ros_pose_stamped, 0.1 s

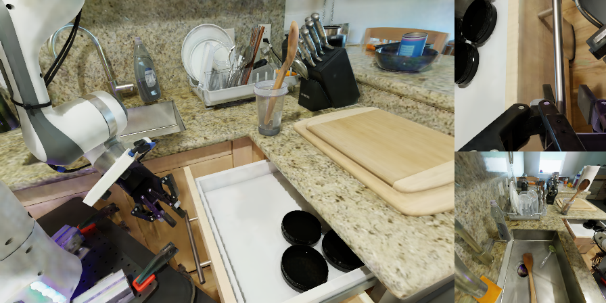R 258 -100 101, 11 -73 -67, -64 46 -61, 31. Camera 44 -436 522, 66 51 -55, 57 -82 -7
pose: {position: {x: 0.2580, y: -0.0995, z: 0.1012}, orientation: {x: 0.334, y: -0.850, z: 0.396, w: 0.091}}
gripper: {position: 0.0308}

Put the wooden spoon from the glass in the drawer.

pose: {position: {x: 0.2870, y: -0.0821, z: 0.1385}, orientation: {x: 0.355, y: -0.835, z: 0.410, w: 0.095}}
gripper: {position: 0.0301}
